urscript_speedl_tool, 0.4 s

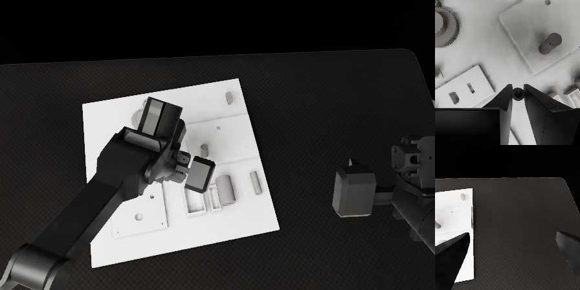R 241 490 204, -4 64 76, 100 0 5, 86. L -86 704 296, 14 91 40, 94 1 -34, 9. Camera 778, 1 90 43, 100 -1 0

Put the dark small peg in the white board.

speedl(in_tool([0.000, 0.000, 0.000, 0.00, 0.00, 0.00]), a=5) # right
rq_move(0) # right
speedl(in_tool([-0.137, -0.057, -0.022, 0.06, -0.11, -0.10]), a=5) # left
rq_move(255) # left
